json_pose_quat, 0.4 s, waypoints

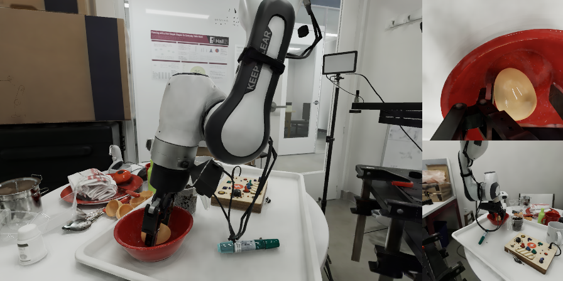R 623 160 36, 21 9 -97, -25 97 3, 62. Camera 345 492 322, 40 -90 -19, -91 -41 0
{"arm": {"position": [0.623, 0.160, 0.036], "rotation": [0.112, -0.124, 0.985, 0.031], "gripper": 0.062}}

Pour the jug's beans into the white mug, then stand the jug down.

{"arm": {"position": [0.604, 0.129, 0.116], "rotation": [0.101, -0.081, 0.991, 0.021], "gripper": 0.061}}
